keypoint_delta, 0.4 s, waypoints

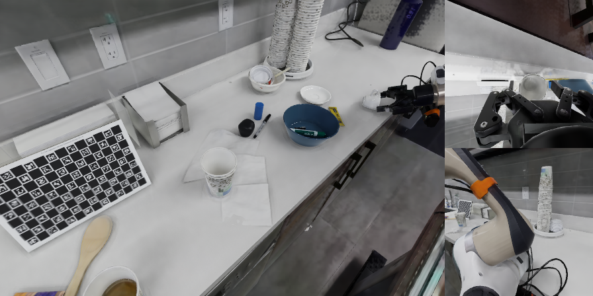R 593 534 737, -84 45 31, -34 1 -94, 84. Camera 556, 1 73 68, 100 -1 0

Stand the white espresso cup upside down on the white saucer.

R474464510544564487542563479
